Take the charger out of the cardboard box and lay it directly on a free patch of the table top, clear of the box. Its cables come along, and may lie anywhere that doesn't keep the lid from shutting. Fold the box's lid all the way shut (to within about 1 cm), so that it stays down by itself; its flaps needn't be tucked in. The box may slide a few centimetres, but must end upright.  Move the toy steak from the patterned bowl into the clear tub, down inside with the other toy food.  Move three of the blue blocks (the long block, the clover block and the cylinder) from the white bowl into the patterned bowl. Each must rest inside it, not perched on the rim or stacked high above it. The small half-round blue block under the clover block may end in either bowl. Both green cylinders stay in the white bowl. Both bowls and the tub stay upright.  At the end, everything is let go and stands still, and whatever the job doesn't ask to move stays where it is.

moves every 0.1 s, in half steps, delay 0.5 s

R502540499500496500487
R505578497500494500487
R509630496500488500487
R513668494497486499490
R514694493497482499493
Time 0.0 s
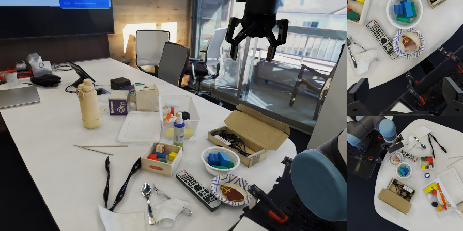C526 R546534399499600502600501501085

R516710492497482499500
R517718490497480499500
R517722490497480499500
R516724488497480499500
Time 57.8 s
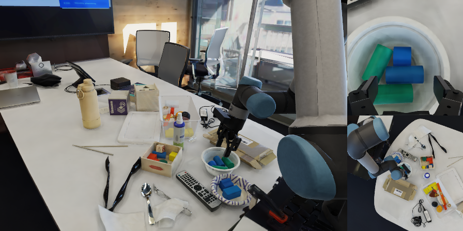C526 R546635439475597493475500597065

R493520499
R496510500
R496506500
R497502499
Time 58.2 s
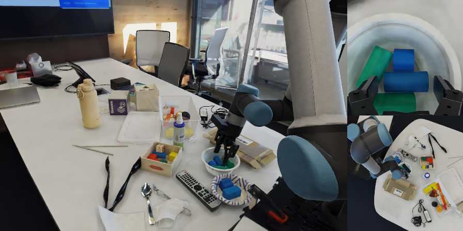C526 R544642438475597493474500597065

hold
hold
hold
R497500499500500500491
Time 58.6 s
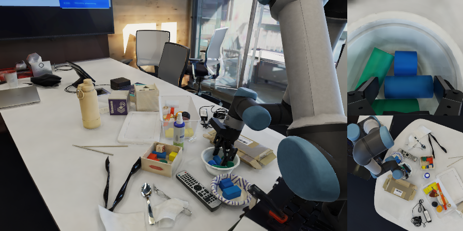C526 R544645438475597493474500597065

R497500499500500500491
R497500499500500500491
hold
R497498499500498500490
R497494495500498500494
R499490494500498500460
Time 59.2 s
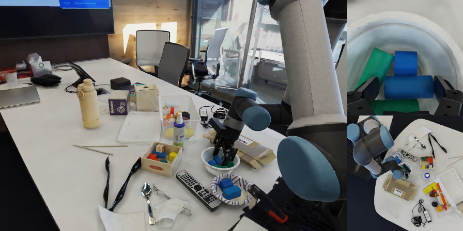C526 R544645438475597493474500597065

R497490495500498500460
R498492496500498500460
R498494496500500500460
R499494498500500500460
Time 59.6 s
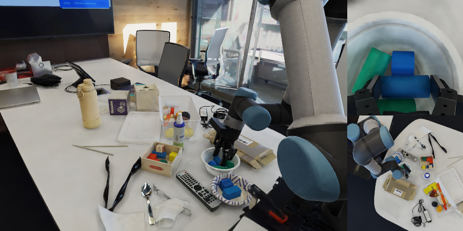C526 R544645438475597493474500597056

R497496499
R497496499
R497496499
hold
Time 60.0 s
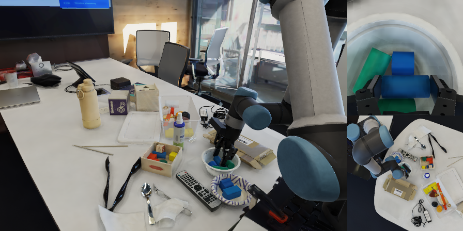C526 R544644438475597493474501596055

hold
hold
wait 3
R497474499
R493446499
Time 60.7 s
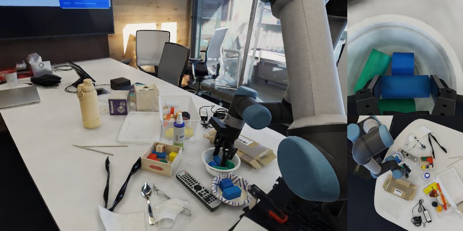C526 R543643438475597493474501596055

R490416494498516496490
R488396488497530495490
R493398470498550490490
R498404454496566486490
R507428435495578485490
R515448420492584484490
R522468410492586484490
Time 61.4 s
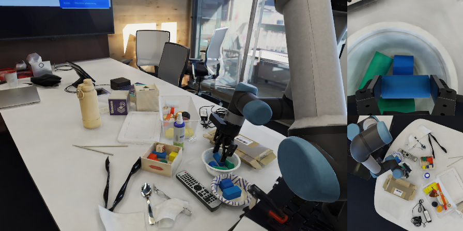C526 R543638437475597493475501597055

R525482404492588484490
R528492400494588483490
R528496400494588483490
R529500398494588483490
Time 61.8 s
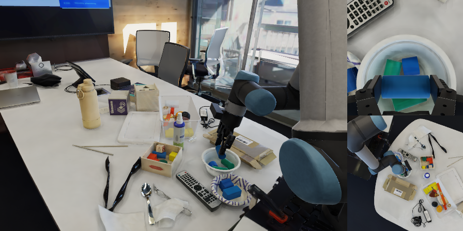C526 R542627433479598497500503600055

R529502398495588485490
R529504398495588485490
R527508399495588485490
R525512399494588483490
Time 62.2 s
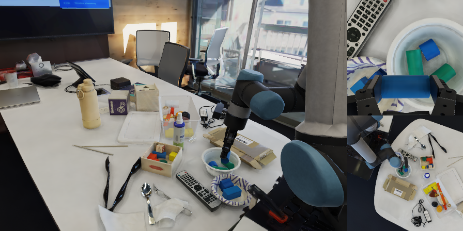C526 R545624421485599500536506593055

R524516400494588483490
R518514425496566486490
R511510448498546490490
R507506472498526496490
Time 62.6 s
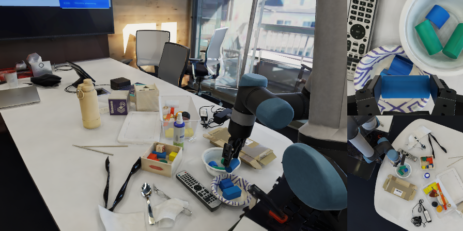C526 R548624409492600501567504574055

R505504487499512498490
R502502495
hold
hold
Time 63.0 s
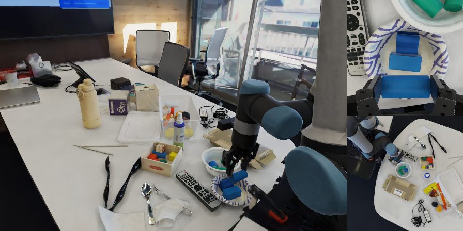C526 R551626397499600500588501547055

hold
hold
R501526502
R503550501
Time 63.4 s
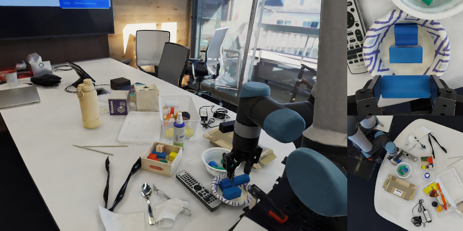C526 R551626395500600500592500540055

R503576501
R502592499
R502586499
R502574499
R500554500
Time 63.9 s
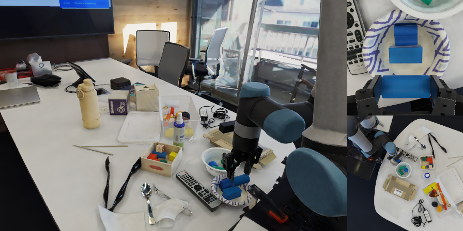C526 R551627395500600500592500539055

R500538500
R501526502500500500515
R501516502500500500515
R501510502500500500515
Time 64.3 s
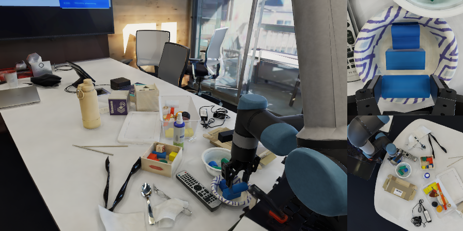C526 R551636395500600500592500540055

R499506503500500500515
R499502503500500500515
hold
hold
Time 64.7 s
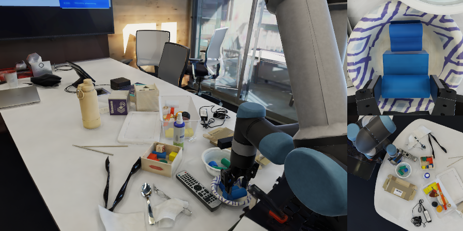C526 R551642394500600500592500540055

hold
hold
hold
R500468500
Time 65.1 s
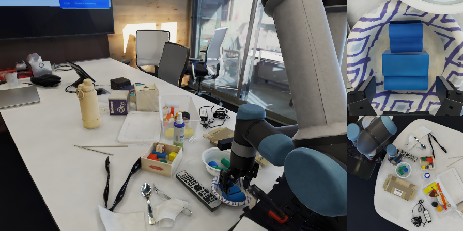C526 R551643394500600500592500540070

R500434500
R500396500
R502368499
R501364497
R501366497
R500400496
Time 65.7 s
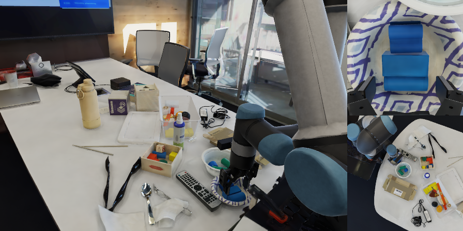C526 R551643395500600500592500540070

R501432497
R501462497
R500480500
R500490500
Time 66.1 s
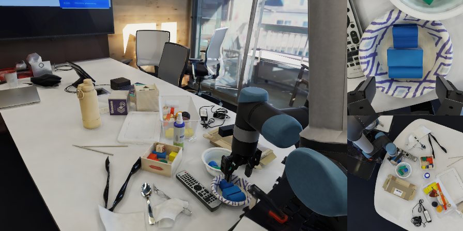C526 R551628395500600499592500540070

R500494500
hold
hold
hold
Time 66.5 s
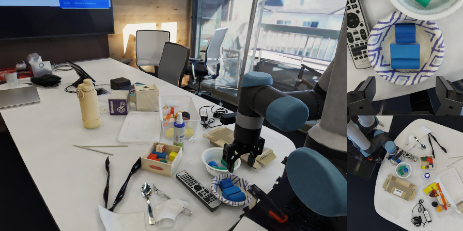C526 R551619395500600499592500540070

hold
hold
hold
hold
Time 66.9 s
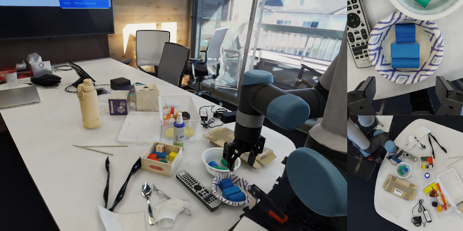C526 R551618395500600500592500540070

hold
hold
hold
hold
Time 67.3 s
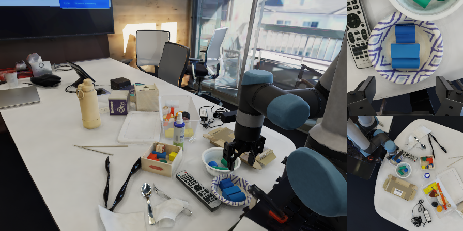C526 R551617395500600500592500540070

hold
hold
hold
hold
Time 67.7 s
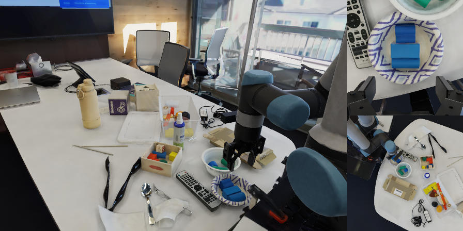C526 R551618395500600500592500540070

done
